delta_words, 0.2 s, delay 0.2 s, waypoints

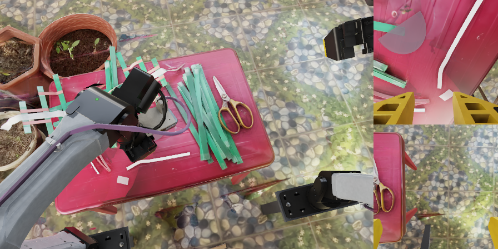R 340 436 352, -9 88 48, 97 -3 23, 93. L -110 605 193, 6 99 12, 57 7 -82, 30. Camera 743, 0 93 36, 100 0 0

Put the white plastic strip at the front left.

L right 47 down 47 near 3 tipnear 5 cw 17 tipleft 4 close 1
